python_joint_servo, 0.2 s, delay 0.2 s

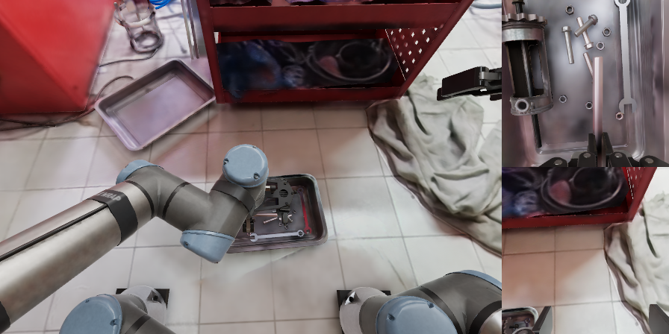R joints -73 -54 -112 -77 81 16, 376 -366 435, 48 -2 -88, -2 -100 1, 87. L joints -118 -83 -135 -52 90 61, 255 12 94, 0 0 -100, -100 -1 0, 9. Camera 75 2 768, 44 1 -90, 0 -100 -1
right.servo_j([-1.269, -0.935, -1.948, -1.348, 1.414, 0.274])
right.gripper.move(0.087)
left.servo_j([-2.055, -1.457, -2.348, -0.909, 1.571, 1.064])
left.gripper.move(0.009)

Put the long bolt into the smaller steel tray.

left.servo_j([-2.100, -1.607, -2.441, -0.666, 1.571, 1.046])
left.gripper.move(0.000)
